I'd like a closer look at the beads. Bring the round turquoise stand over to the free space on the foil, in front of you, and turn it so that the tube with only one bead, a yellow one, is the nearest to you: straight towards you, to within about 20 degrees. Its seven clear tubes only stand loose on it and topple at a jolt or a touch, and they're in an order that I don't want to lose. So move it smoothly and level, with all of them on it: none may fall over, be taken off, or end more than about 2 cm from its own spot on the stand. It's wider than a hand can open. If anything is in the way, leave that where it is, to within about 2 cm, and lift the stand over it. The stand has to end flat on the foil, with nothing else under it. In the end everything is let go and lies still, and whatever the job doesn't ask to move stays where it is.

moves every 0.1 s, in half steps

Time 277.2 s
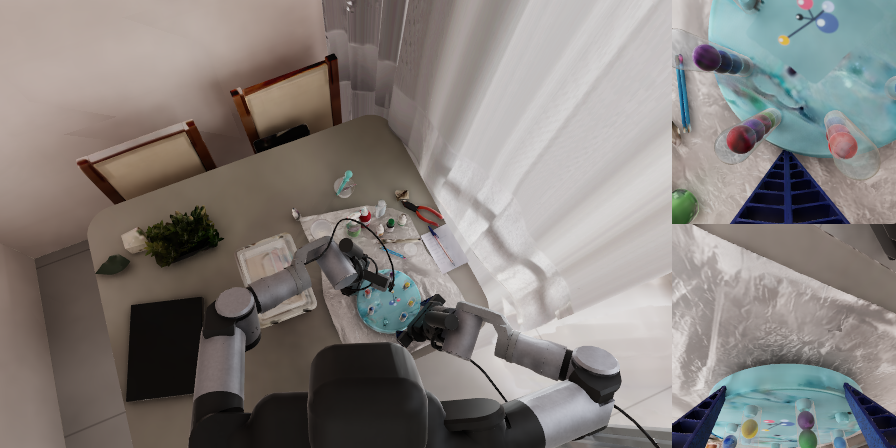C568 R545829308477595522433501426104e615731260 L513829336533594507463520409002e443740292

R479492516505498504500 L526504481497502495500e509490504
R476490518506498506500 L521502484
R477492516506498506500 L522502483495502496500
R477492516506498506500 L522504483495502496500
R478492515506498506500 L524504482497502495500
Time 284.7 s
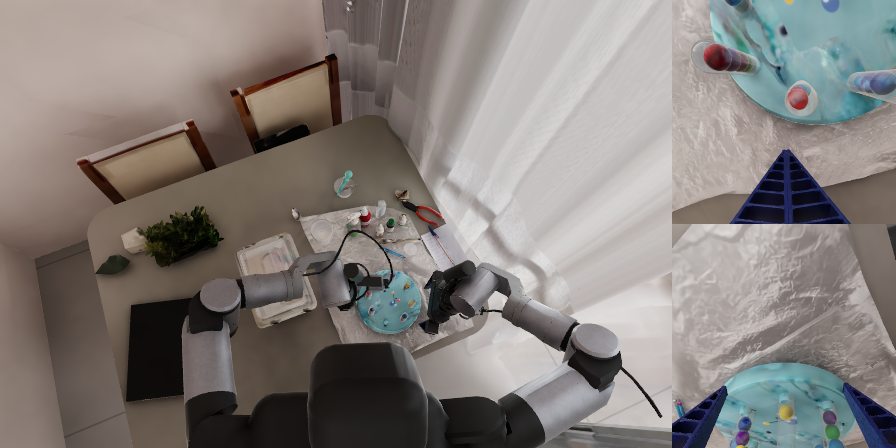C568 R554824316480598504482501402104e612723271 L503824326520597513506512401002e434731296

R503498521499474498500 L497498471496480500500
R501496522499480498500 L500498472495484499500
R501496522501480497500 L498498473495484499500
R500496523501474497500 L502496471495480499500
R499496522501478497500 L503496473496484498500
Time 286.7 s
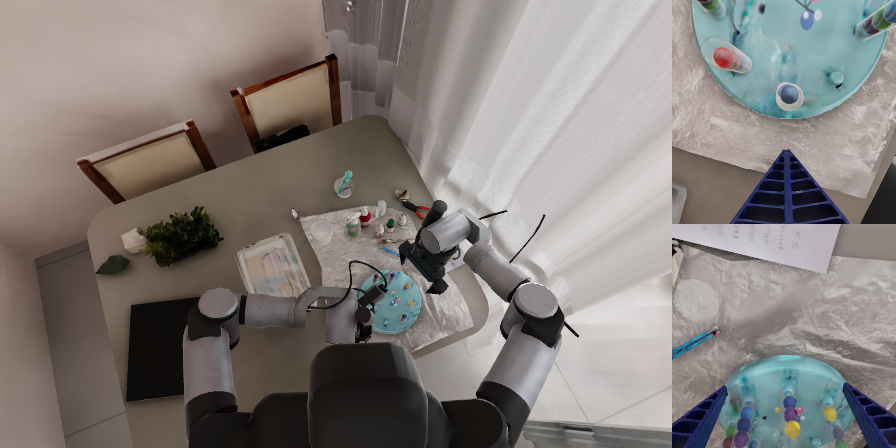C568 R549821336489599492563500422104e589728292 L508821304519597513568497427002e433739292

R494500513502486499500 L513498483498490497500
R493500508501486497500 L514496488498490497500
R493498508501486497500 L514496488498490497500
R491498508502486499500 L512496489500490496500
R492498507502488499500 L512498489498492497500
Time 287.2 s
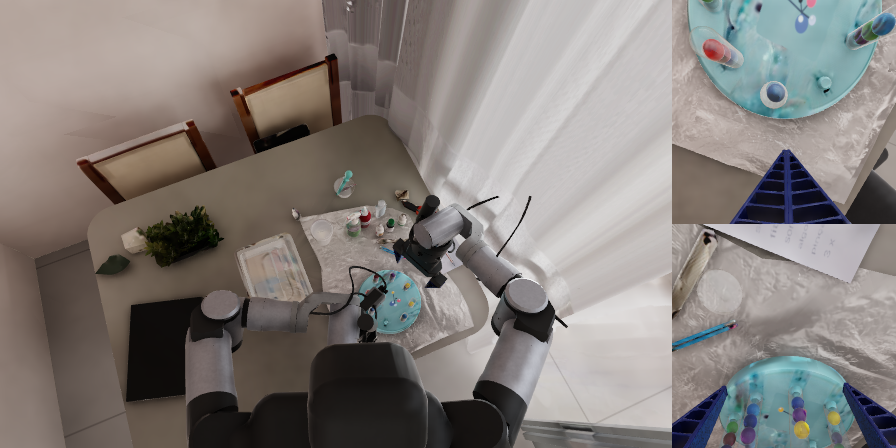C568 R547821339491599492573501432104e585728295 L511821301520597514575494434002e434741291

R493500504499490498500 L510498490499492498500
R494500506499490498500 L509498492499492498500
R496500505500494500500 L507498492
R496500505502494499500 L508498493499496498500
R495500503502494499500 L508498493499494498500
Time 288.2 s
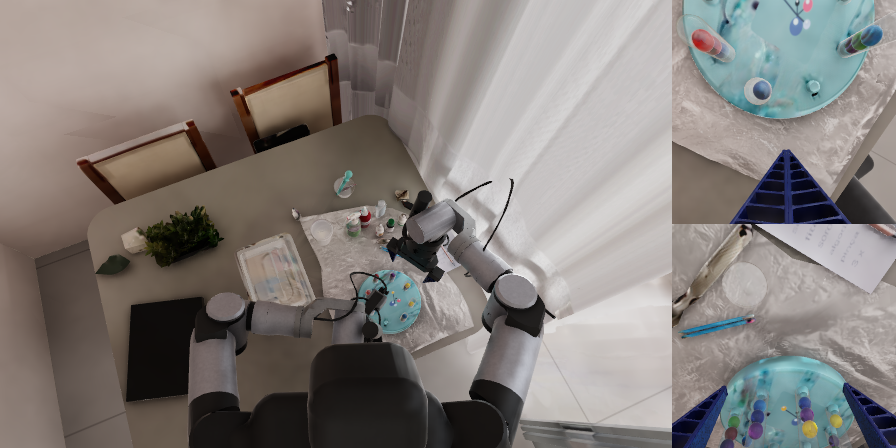C568 R545820341493599492581501442104e580728297 L514820298520597515582492443002e436743290

R496500500 L506498494
R497500502501496497500 L506496494499498498500
R497498502501494497500 L507496496499496498500
R492498502500492500500 L509496495499494498500
R495498503500494500500 L508496493
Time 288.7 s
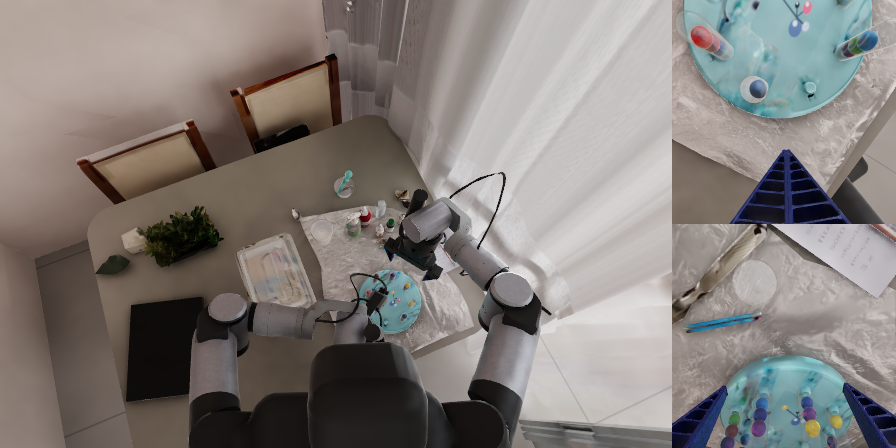C568 R544819341494600492584501446104e579728297 L515820297520597516584491446002e437744290

L506498494
L503498498e497510495
Le496510493
hold
hold
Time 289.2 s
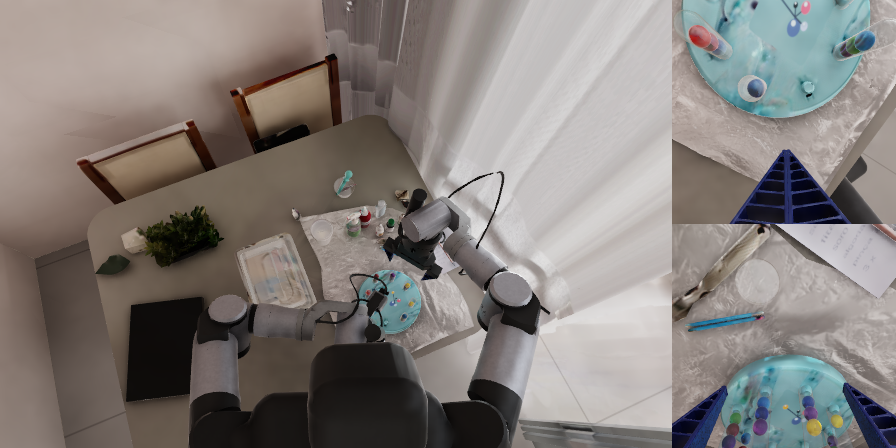C568 R543819342494599492584500446104e578728298 L515819297521597516584491446002e437745289

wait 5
R499510498 L501510502501498497500
R498518497 L502518503
R499526494498500501500 L501526502
R500528496 L502530503503500501500
R500528496497500502500 L502532503
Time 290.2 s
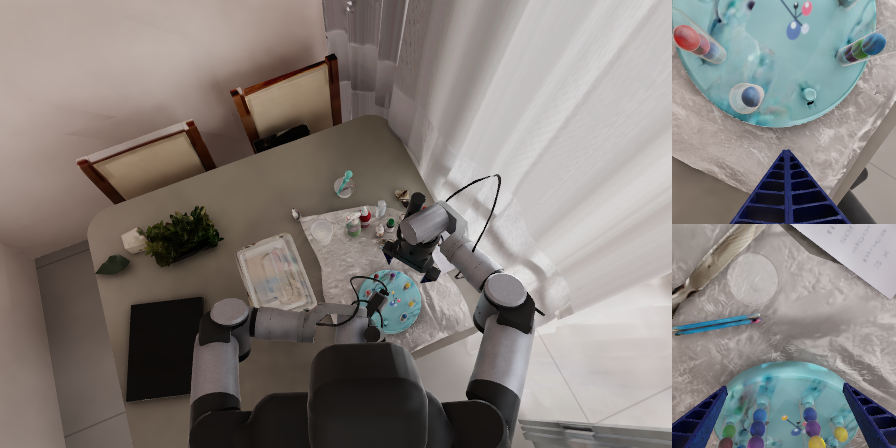C568 R543824341494599491585500447104e576730297 L517824298522596517584490447002e437748287

R498518497 L500520500
R498516497 L498516501
R496518498 L501520502502500499500
R496520493497502502500 L503522505503500498500
R495516491496502505500 L505518509
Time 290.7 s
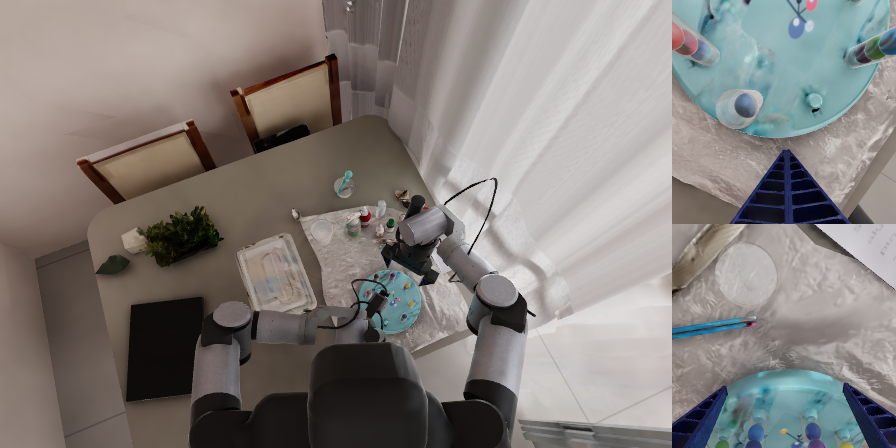C568 R543829339493599488585500447104e573733297 L518829299523595519584490446002e438749286

R496510493 L503512505502500499500
R494504494 L503506505503498498500
R491500492497500502500 L504504507
R492500491 L504500507501500497500
R492500493 L502500508
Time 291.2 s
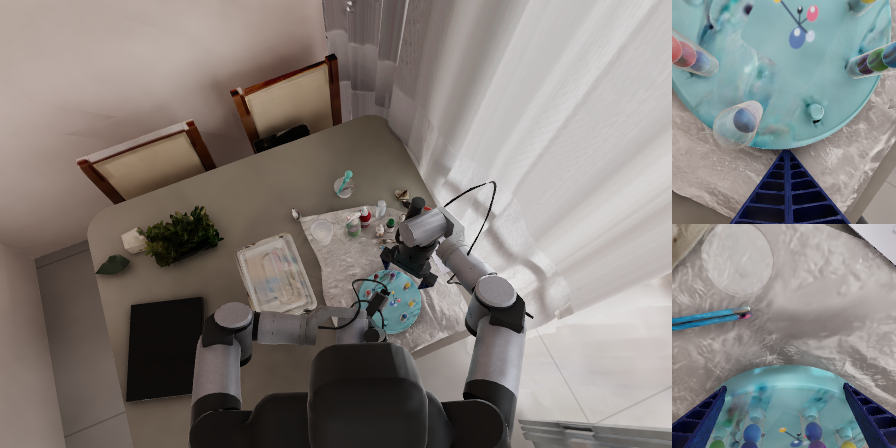C568 R541830337492599486585500447104e573734297 L519830301525595521584490447002e438750286

R491498492498500504500 L503498510503500498500
R492500491 L503496510
R491500489 L503496510
R489502488 L504496511
R486502487498500504500 L506494515503500498500
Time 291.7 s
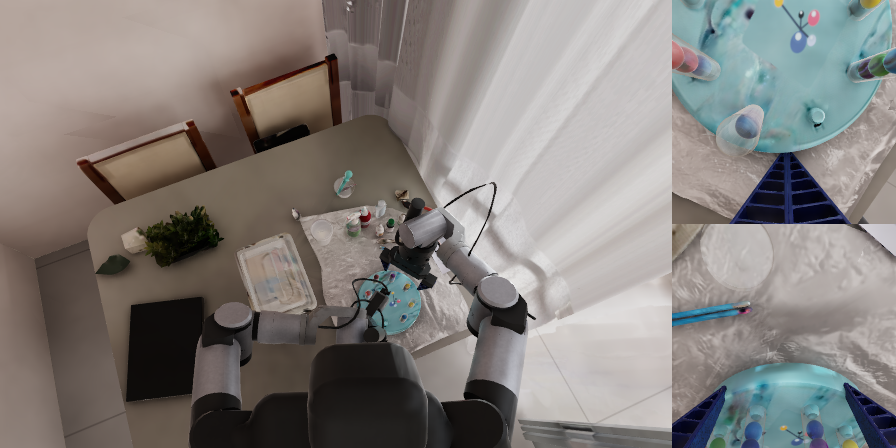C568 R541830336491599486585500447104e574734297 L519830301525595521584490446002e438750286

R485502486495500503500 L507492517
R484502484495498503500 L507492517505500497500
R484498484496498505500 L507490517505500497500
R484494484496498505500 L507486517
R484490484 L506482518
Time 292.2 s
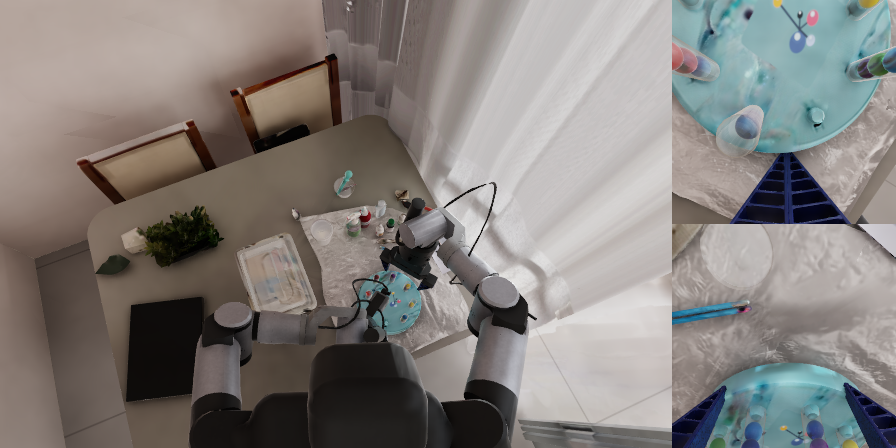C568 R541829336491599486585500447104e574734297 L519829301525595521583490446002e438750286

R484486484 L507478519
R483486487 L507478519
R483490487 L507480519505498497500
R482494485 L507486519
R483496487 L507488519
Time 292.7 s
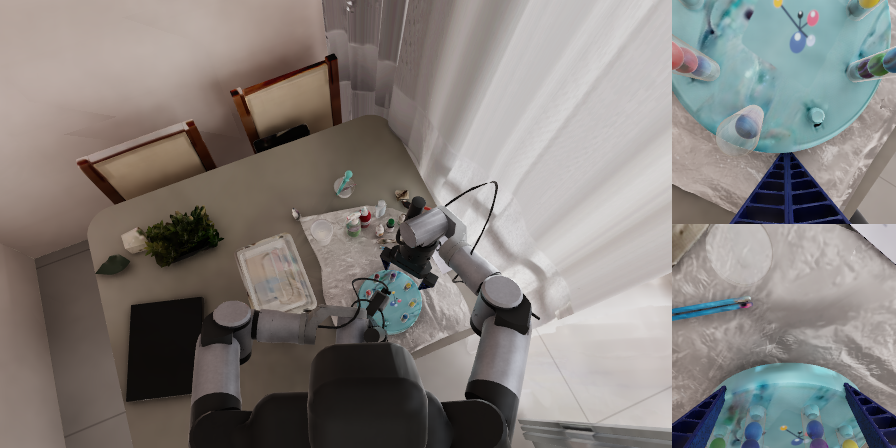C568 R541827336491599486585500447104e576733297 L519827301525594521584490446002e438749287

R483498487 L507488519
R483498487 L507490519
R482500485 L506490518
R482500485 L506490518
R485500486 L507490519
R485500486 L507490519
R486500483495504503500 L503490521504504500500
R487500482495510503500 L501490522504508500500
R491498480496516505500 L499490526504514500500
R490498478497520506500 L495490528506520499500
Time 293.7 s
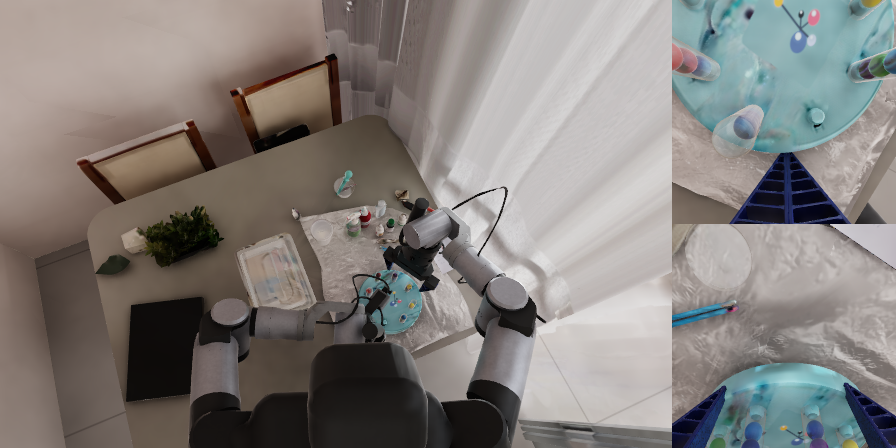C568 R543827335490599487579500439104e579733295 L517827302525595519579492439002e437747288

R491498475495526507500 L495490531507528500500
R490498471495530507500 L492490530505534501500
R491498473495532507500 L494488534505534501500
R487496473496532509500 L497490534505532501500
R487496473498534508500 L501490534506532499500
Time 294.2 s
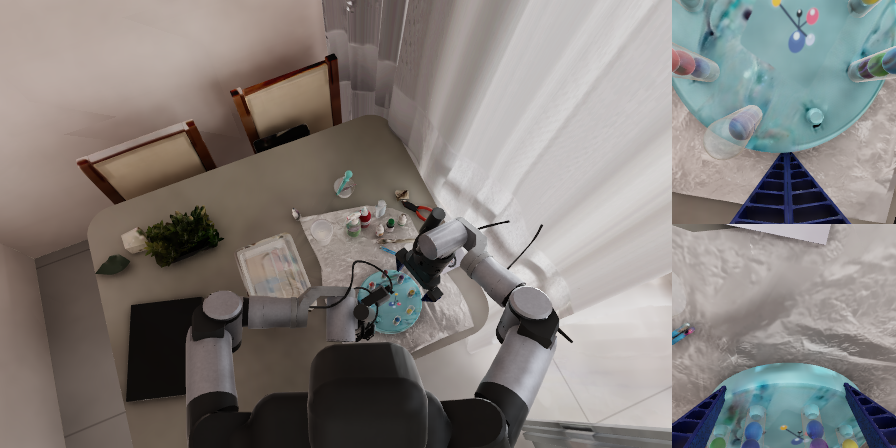C568 R547827331485598489557499418104e589732290 L512827307525596513556496417002e434741291

R484494472498532508500 L503490533506534499500
R481494474498532508500 L506490531506534499500
R480492477498532508500 L507490533506534499500
R477492476501532509500 L511490531505534497500
R476490479502532511500 L513490531505534497500e509494504
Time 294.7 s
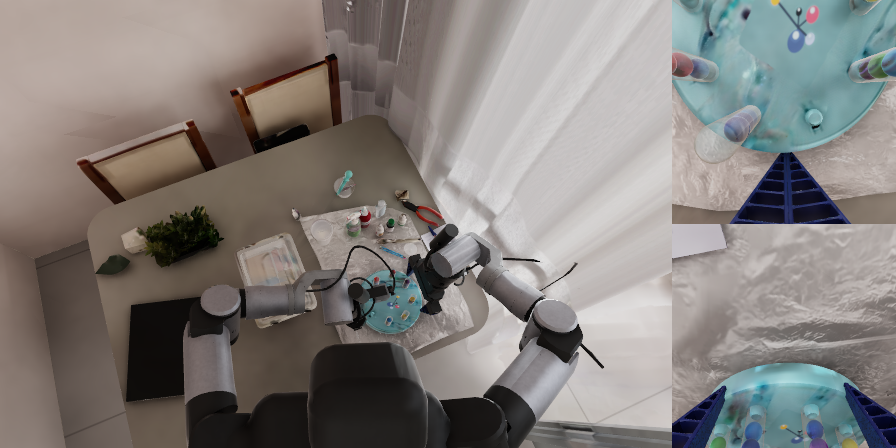C568 R549828326482598493530499405104e599731284 L509827313525596508529501404002e434737293

R475490477502532511500 L517490529505534497500e511498503
R476490479501532509500 L520490527505532497500
R472490479502532508500 L521490525505532497500
R472488484502532508500 L524490525506534494500
R471488482503532510500 L526492522504534495500
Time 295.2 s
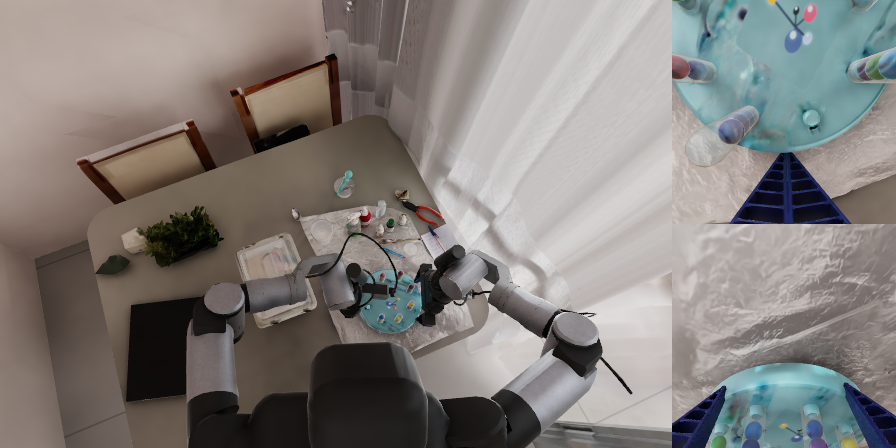C568 R550827320479598501495500400104e607728276 L508827322524597504494506400003e437735294

R469488483503532510500 L529492522505534497500
R468490484503532510500 L530496520504534495500
R467492487503532510500 L532498519504534495500
R466494489503526510500 L532500512501528495500
R469494495505522509500 L533502509501524495500
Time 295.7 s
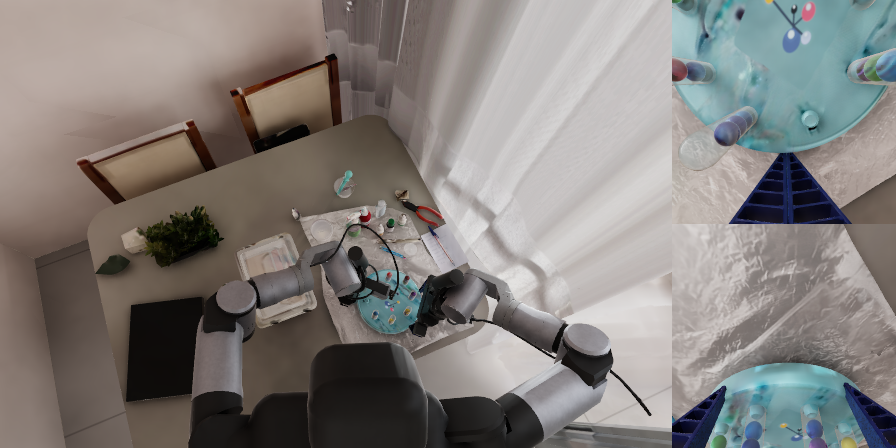C568 R549829314479598507466500406104e611728271 L509828328523597501465510407003e443735295

R469494499505516509500 L533502504501516495500
R470492504505512509500 L531502498500512493500
R470490508505506509500 L528500496500508493500
R471490510505500509500 L525500491499502494500
R472492511505498509500 L525500488497500495500
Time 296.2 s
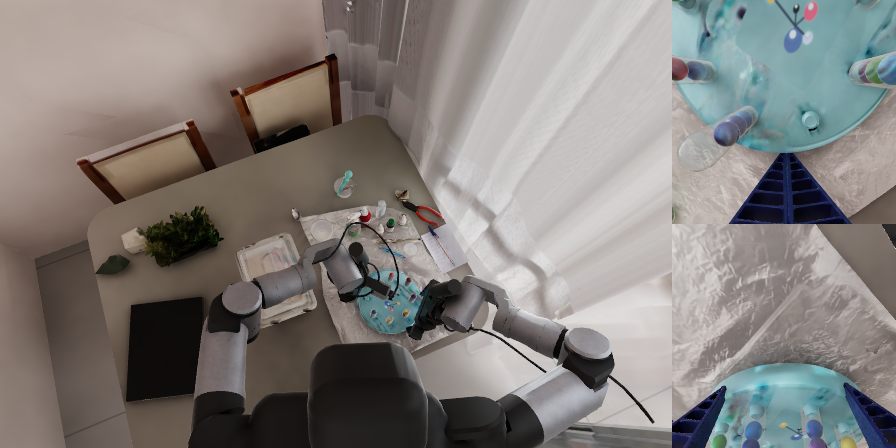C568 R548830313480597510459500409104e612728269 L510829330524597501459511410003e445735295

R472492511505498509500 L525500488497502495500
R481494507503500505500 L517500490
R489496502 L509498492498500497500
R495496499501500502500 L504498495499498498500
R502498496 L497500499
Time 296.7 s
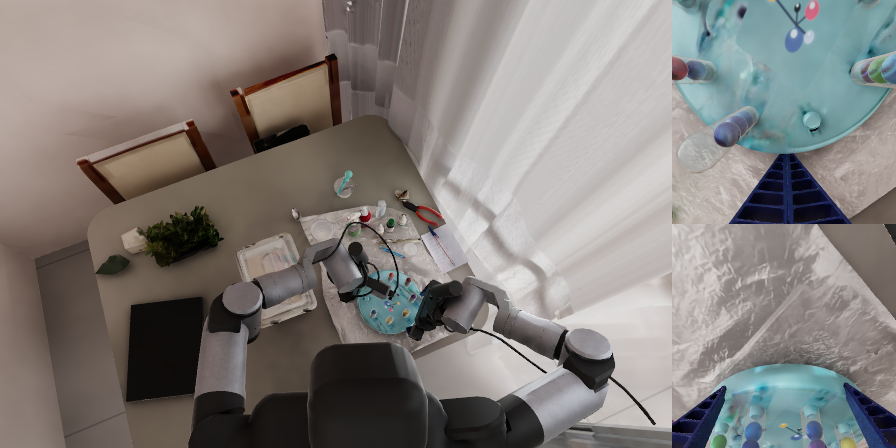C568 R548830313479597510459501409104e612728268 L510830330524597501459511410003e445735295

R510498494498500497500 L489500504502500503500
R516498491497500495500 L482500508504498507500e501482506
R516492491497500495500 L480494509502500508500e501478509
R516486491496500493500 L479486512504500507500
R514468492496500493500 L479468512504498507500
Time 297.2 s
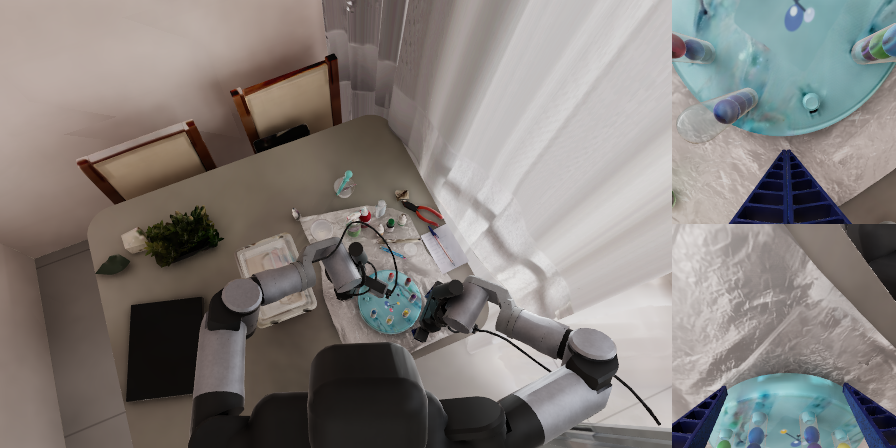C568 R553828311485599507459500409104e613725268 L506828332519598503459511409003e444731296

R514452492497500495500 L480452509505500509500
R511428496500500496500 L485430511504500507540
R510412497498500497500 L488414507503500505540
R506406499498498497500 L492408509502500503540
R505410501 L494410506502500503540
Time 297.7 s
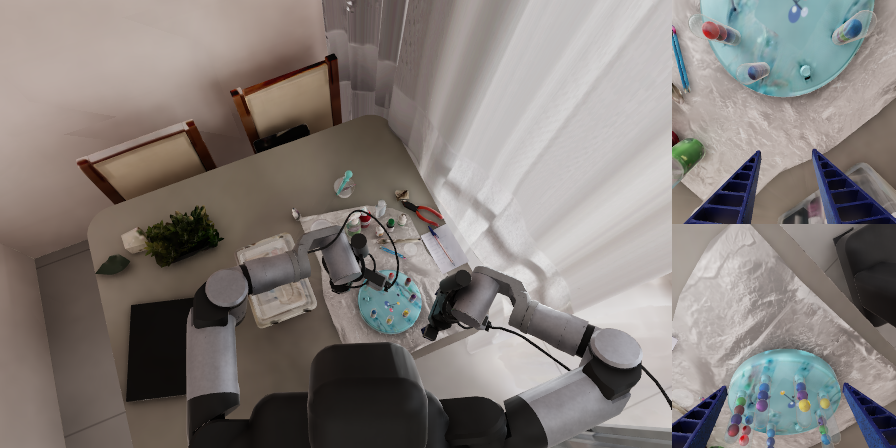C568 R557809309489599504459499409104e616713267 L502809333513599505459510409057e440720299

R502430499501500497500 L495428507504500502540
R503448501 L499446505503502501537
R499472498 L498474501500500500521
R499490503 L499490503500500500508
hold
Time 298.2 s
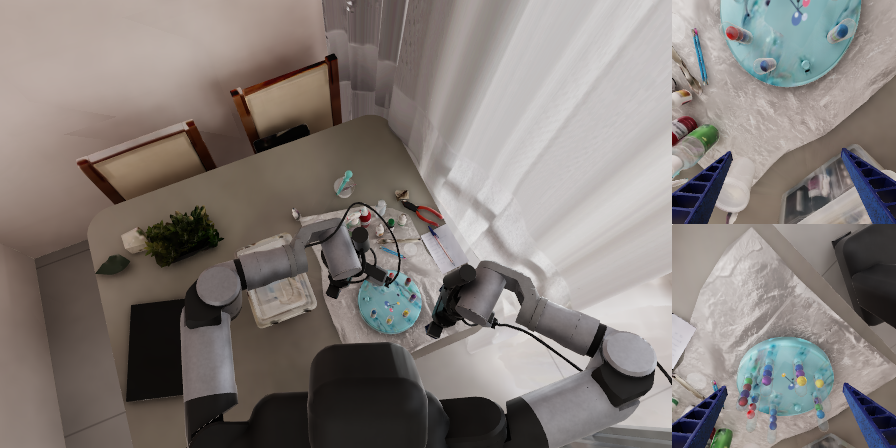C568 R557800309490599505458500409104e617707266 L501800334513599506458511410102e439715300

hold
hold
hold
hold
hold
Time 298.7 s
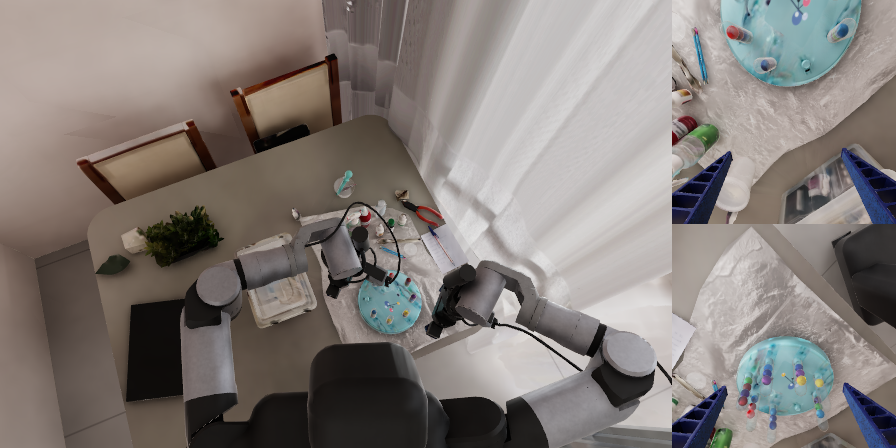C568 R557800309490599505458500409104e617707266 L501800334512599506459511410103e439714300

hold
hold
hold
hold
hold
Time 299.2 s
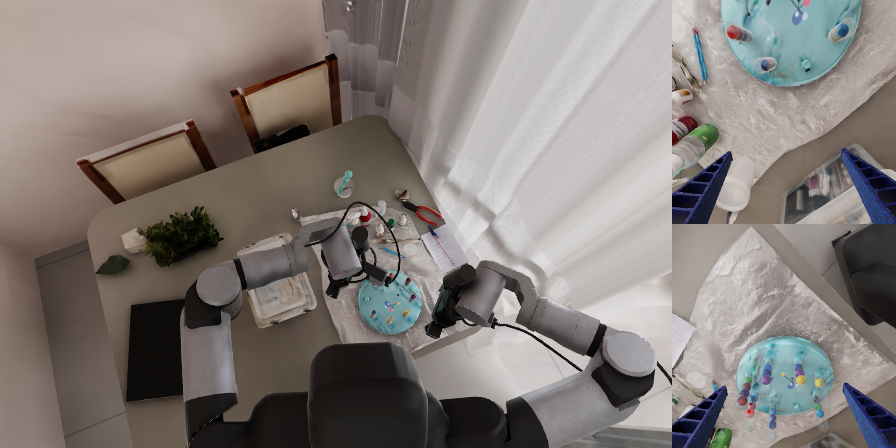C568 R557800309490599505459500409104e617707266 L501800334512599506459511410103e439714300

hold
hold
hold
hold
hold
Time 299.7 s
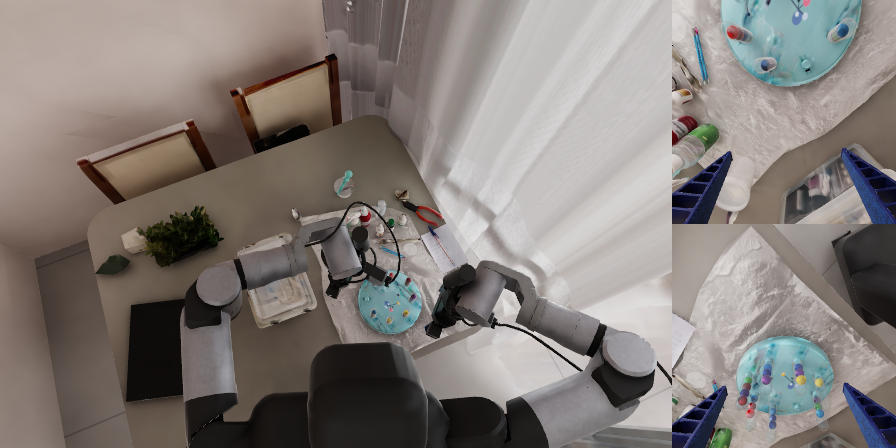C568 R557800309490599505459500409104e617707266 L501800334512599506459511410103e439714300

done
